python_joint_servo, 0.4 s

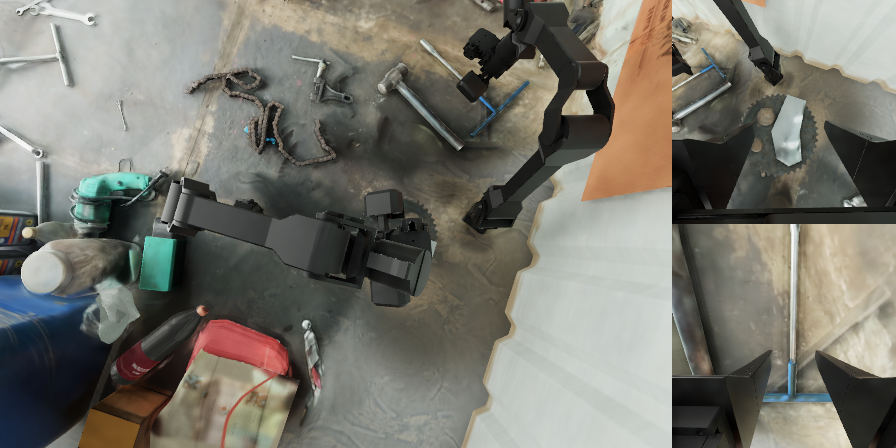R joints -51 110 79 -56 -3 -44, 362 -299 51, 5 6 -100, 70 -71 -1, 49. L joints -39 87 98 -67 -11 -16, -66 -54 291, 3 -57 -82, -100 -6 0, 79. Camera -50 55 861, 4 3 -100, 0 -100 -3
right.servo_j([-0.896, 1.926, 1.370, -0.969, -0.059, -0.770])
right.gripper.move(0.049)
left.servo_j([-0.687, 1.521, 1.711, -1.170, -0.186, -0.275])
left.gripper.move(0.079)

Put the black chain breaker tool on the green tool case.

right.servo_j([-0.896, 1.902, 1.430, -1.052, -0.059, -0.771])
right.gripper.move(0.050)
left.gripper.move(0.080)
